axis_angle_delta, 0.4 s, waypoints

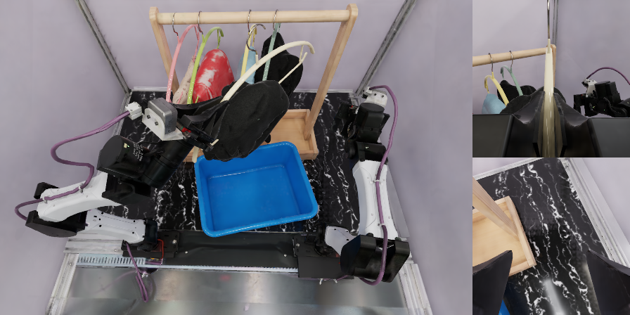R 339 -377 284, 86 -30 -42, -34 -94 -2, 88. L 146 28 593, 66 -59 45, -68 -74 3, 11. Camera -194 -18 972, 50 3 -87, 3 -100 -1

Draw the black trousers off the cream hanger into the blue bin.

right position: 0.6 13.2 5.2; rotation: 0.01 -0.63 0.78 30.3; gripper: 7.9
left position: -8.5 6.8 0.6; rotation: 0.30 0.05 -0.95 27.1; gripper: 0.0
